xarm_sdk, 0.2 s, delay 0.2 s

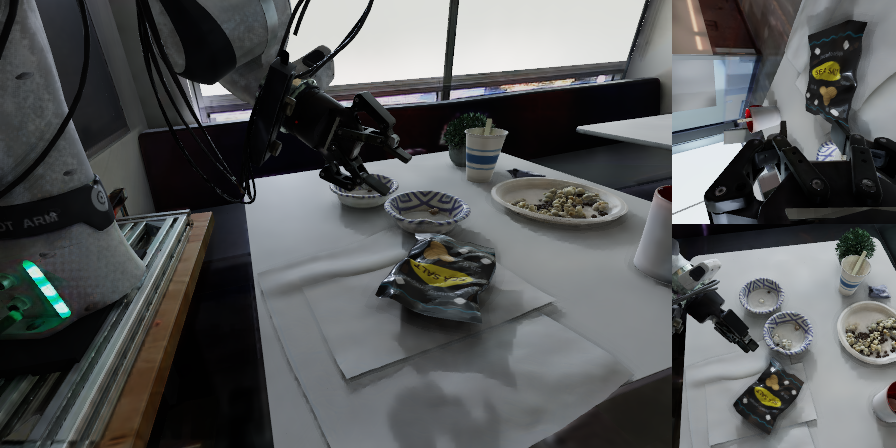R 426 4 138, 67 -56 -50, -38 32 -87, 55. Camera 277 -408 287, 14 88 -46, 98 -18 -6
arm.set_servo_cartesian([425.6, 3.7, 138.2, -119.7, 0.0, -130.1])
arm.set_gripper_position(536)

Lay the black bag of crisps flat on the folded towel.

finish()
